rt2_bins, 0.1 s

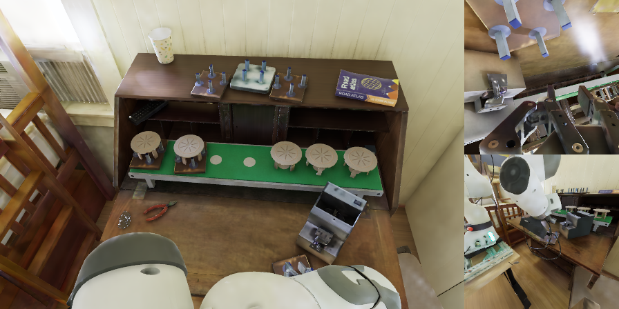R 256 -351 120, 79 24 -56, -7 95 30, 35. Camera -18 -202 947, 64 -1 -77, -6 -100 -4

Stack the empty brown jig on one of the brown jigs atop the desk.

0 122 128 125 120 132 136 150
